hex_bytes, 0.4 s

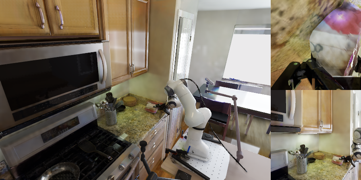R 257 933 1648, -83 40 39, -55 -69 -47, 62. Camera 985, 0 38 92, 100 0 0

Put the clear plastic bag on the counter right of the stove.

77C9807747FF7F97FABEB
